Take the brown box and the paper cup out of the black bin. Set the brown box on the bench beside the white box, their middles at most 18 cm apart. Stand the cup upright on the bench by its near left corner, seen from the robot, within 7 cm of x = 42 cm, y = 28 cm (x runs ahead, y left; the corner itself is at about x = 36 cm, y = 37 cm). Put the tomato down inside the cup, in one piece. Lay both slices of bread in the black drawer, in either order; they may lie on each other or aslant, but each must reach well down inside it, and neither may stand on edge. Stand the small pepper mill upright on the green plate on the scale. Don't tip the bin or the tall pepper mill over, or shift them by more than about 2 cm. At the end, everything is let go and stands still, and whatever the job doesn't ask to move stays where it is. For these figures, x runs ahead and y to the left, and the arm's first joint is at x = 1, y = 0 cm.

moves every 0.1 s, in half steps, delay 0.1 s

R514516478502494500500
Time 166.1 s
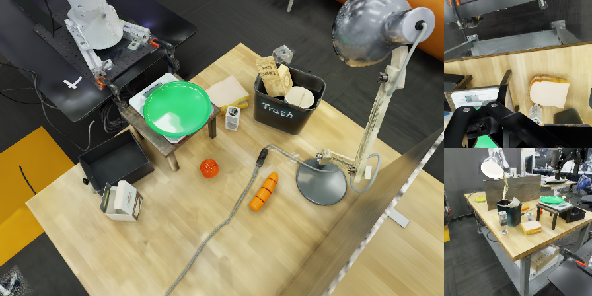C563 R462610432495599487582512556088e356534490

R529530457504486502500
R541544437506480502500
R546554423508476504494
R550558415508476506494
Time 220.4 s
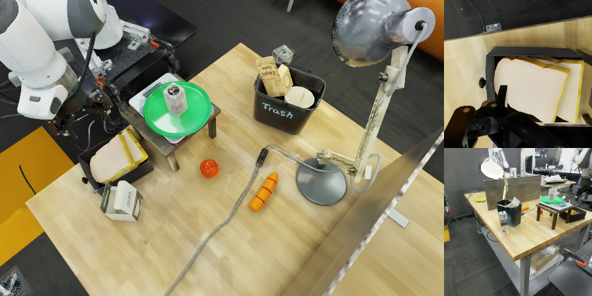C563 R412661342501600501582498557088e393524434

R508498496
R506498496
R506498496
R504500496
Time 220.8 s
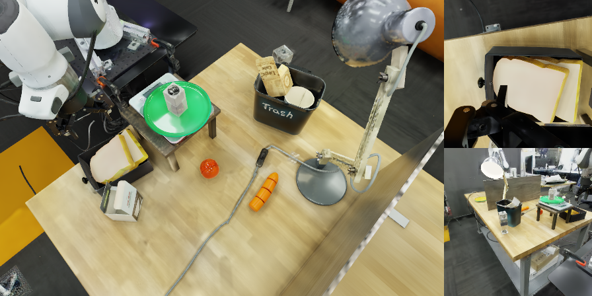C563 R412661342501600502582498557088e393524434

hold
hold
hold
hold
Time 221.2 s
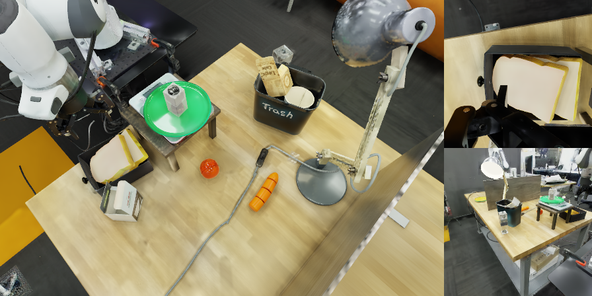C563 R413661342502600502582498557088e393524433

hold
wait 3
R518462504498496500493
R536426509494494500493
R558394517492492500488
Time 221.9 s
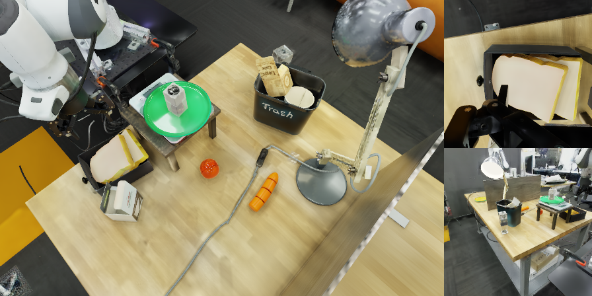C563 R414660342502600502582497558084e393524434

R569372527490492500493
R577376538490492500488
R577388546488492502494
R573412551488490504490
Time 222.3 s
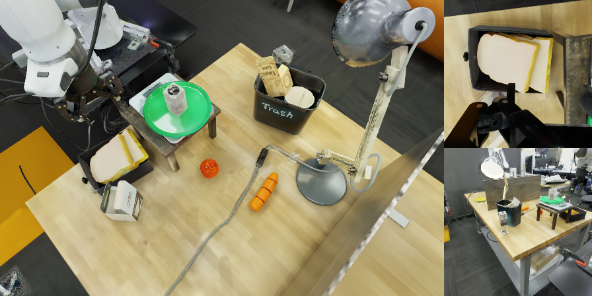C563 R426644344504600499579497561070e392522444

R567432551488490504494
R549454543490492504494
R545466543490494504494
R547470545488494504495
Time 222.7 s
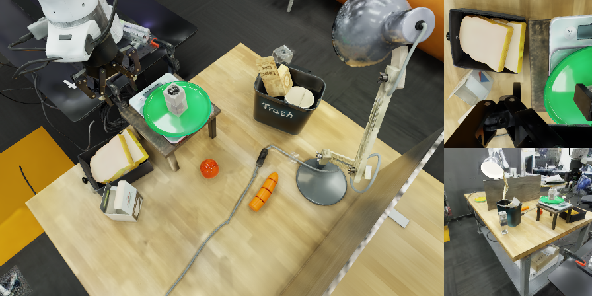C563 R439634349506600495575499566061e390520452

R549472547488494504500
R555472551488494504495
R559474551488494504495
R561476551488494504495
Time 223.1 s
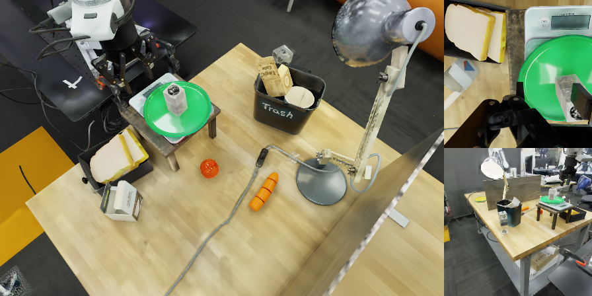C563 R450630355506599492573501569054e390520456

R539484537490496504500
R541486537488496504500
R545488535486494504500
R553490537484492504500
